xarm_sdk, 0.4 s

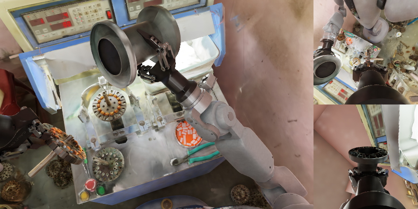R 490 50 409, 63 65 43, 15 44 -88, 93. L 284 248 394, 18 -11 -98, -57 80 -19, 13. Camera 118 54 832, 42 -8 -90, -18 -98 0
right.set_servo_cartesian([490.0, 50.0, 409.3, -64.1, 10.6, -39.1])
right.set_gripper_position(780)
left.set_servo_cartesian([284.4, 247.6, 393.9, -169.0, 4.7, -143.8])
left.set_gripper_position(109)

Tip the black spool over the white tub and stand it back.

right.set_servo_cartesian([488.0, 52.5, 407.8, -58.4, 25.9, -36.9])
right.set_gripper_position(433)
left.set_servo_cartesian([284.2, 247.6, 394.1, -169.0, 4.7, -143.8])
left.set_gripper_position(0)
